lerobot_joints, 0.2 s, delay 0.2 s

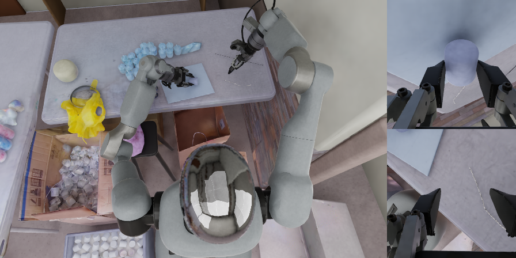R joints 56 79 -141 50 114 -39 -67, 626 -172 100, -5 36 -93, 62 -72 -32, 57. L joints 12 -70 4 -77 -155 -16 -81, 619 20 34, 26 -57 -78, 92 -9 37, 35. Camera -38 40 1064, 36 -1 -93, -5 -100 -1
{"right_j1.pos": 55.7, "right_j2.pos": 79.0, "right_j3.pos": -140.8, "right_j4.pos": 49.8, "right_j5.pos": 114.0, "right_j6.pos": -39.4, "right_j7.pos": -66.8, "right_grip.pos": 58, "left_j1.pos": 11.8, "left_j2.pos": -69.6, "left_j3.pos": 3.8, "left_j4.pos": -77.3, "left_j5.pos": -155.0, "left_j6.pos": -15.6, "left_j7.pos": -80.8, "left_grip.pos": 36}

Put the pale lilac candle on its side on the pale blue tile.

{"right_j1.pos": 55.8, "right_j2.pos": 80.4, "right_j3.pos": -143.5, "right_j4.pos": 49.8, "right_j5.pos": 116.2, "right_j6.pos": -38.3, "right_j7.pos": -67.3, "right_grip.pos": 57, "left_j1.pos": 12.6, "left_j2.pos": -69.9, "left_j3.pos": 3.8, "left_j4.pos": -76.8, "left_j5.pos": -154.9, "left_j6.pos": -15.3, "left_j7.pos": -79.7, "left_grip.pos": 25}
